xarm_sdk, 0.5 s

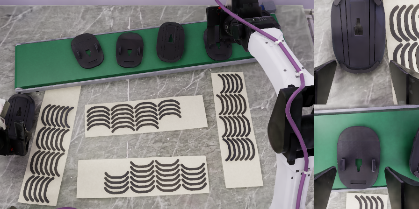R 567 -208 88, 66 8 -75, 13 -99 1, 79. L 263 378 36, 79 -12 -60, -16 -99 0, 85. Camera 2 -5 863, 39 -1 -92, 3 -100 2
right.set_servo_cartesian([567.2, -207.9, 88.5, 179.6, -41.7, 7.8])
right.set_gripper_position(784)
left.set_servo_cartesian([262.7, 378.4, 35.7, -179.6, -53.4, -9.4])
left.set_gripper_position(843)

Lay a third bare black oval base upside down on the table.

right.set_servo_cartesian([570.6, -201.2, 79.3, 179.8, -42.9, 7.4])
right.set_gripper_position(780)
left.set_servo_cartesian([263.2, 384.8, 22.8, -179.3, -51.2, -8.5])
left.set_gripper_position(850)
